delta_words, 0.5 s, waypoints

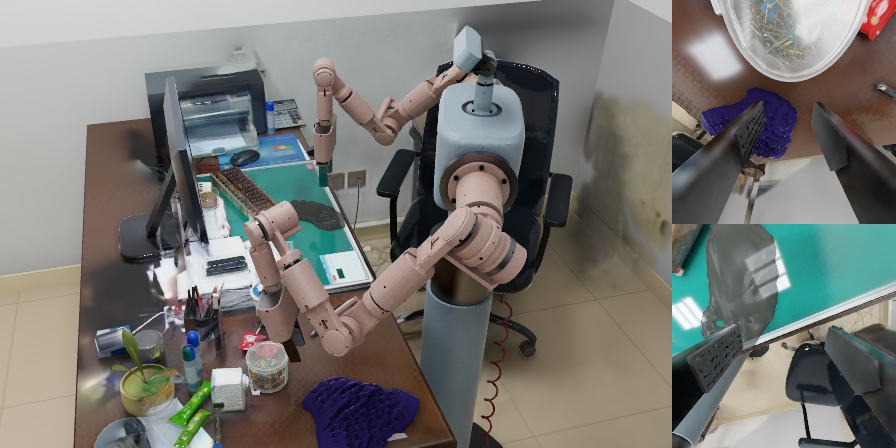R -32 1176 1987, 0 100 -1, 15 0 99, 82. L -90 1182 1222, 24 97 -4, 13 1 99, 46. Camera 1274, 0 56 83, 100 0 0

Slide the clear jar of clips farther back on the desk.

R right 2 down 2 away 1 tipaway 0 L right 6 down 27 away 6 ccw 1 close 22
